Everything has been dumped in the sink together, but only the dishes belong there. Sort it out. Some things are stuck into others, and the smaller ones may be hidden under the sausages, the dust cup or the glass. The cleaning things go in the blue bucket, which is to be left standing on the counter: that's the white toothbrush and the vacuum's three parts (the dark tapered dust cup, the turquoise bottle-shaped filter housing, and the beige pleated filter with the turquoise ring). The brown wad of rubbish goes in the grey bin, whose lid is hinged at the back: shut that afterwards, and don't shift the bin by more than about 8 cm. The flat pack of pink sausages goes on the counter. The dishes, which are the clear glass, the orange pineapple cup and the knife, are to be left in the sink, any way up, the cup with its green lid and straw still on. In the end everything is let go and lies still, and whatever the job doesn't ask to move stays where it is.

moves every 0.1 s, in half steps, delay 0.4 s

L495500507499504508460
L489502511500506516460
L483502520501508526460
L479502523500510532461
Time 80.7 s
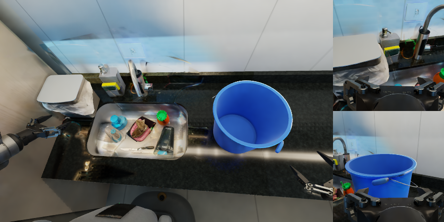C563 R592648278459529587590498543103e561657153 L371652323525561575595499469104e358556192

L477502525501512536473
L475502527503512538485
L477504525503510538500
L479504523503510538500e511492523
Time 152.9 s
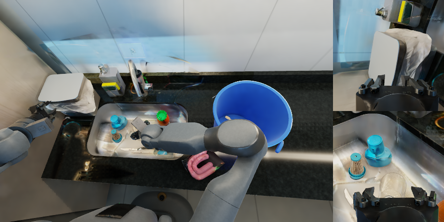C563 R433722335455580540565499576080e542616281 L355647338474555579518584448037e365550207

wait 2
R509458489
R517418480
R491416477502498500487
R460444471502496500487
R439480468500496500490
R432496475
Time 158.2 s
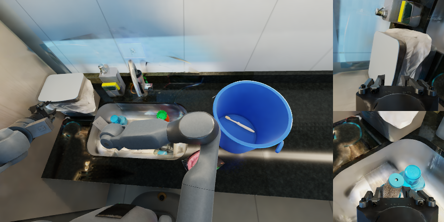C563 R396709330455581537562499578039e516622292 L355647338474555579518584448037e365550207

R502490498
R497496496
hold
hold
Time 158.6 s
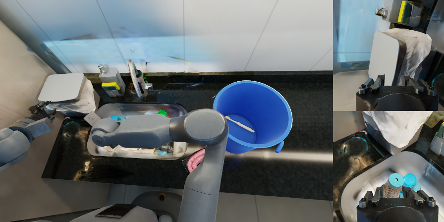C563 R396694328454581537562499578039e518611290 L355647338474555579518584448037e365550207

hold
R531470494501496494490
R565442491504492487490
R582420497506490487490e553404445
R580424492504490485490e546394435
R586424495508492483490
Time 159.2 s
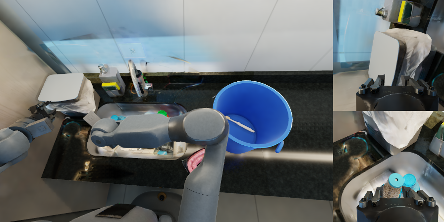C563 R398693327455581537562499579039e519607288 L355647338474555579518584448037e365550207

R584426493506490485490
R582428491504490485490e507360382
R587424499508492483490e484352361
R587426503510492483490
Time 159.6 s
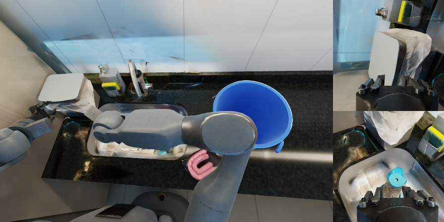C563 R413679326461585536555490583039e527590277 L355647338474555579518584448037e365550207

R583432499508492483490
R578442496504494485490e479432390
R574446498504494487490e481448402
R582446497504494485490
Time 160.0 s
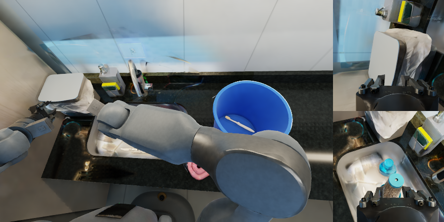C563 R430664323467588535547483587039e530567256 L355647338474555579518584448037e365550207

R590444496504492483490
R582450495502494488490e501480427
R570460497501496490490e492482437
R568466497502496488490
